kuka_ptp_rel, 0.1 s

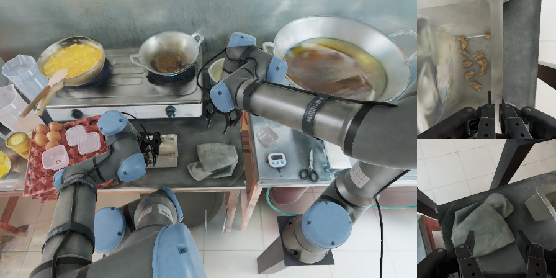R joints -49 -93 -110 -75 117 -122, 346 -14 202, -39 26 -89, 34 93 12, 58. L joints -65 -58 -153 -54 82 114, 283 251 85, 13 -9 -99, -99 0 -13, 5. Camera -166 3 930, 54 2 -84, -1 -100 -3

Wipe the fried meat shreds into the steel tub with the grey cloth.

R: GRIP(58.2)
L: PTP_REL {A1 0.00, A2 -0.18, A3 -0.15, A4 0.35, A5 0.00, A6 0.00}
L: GRIP(4.4)
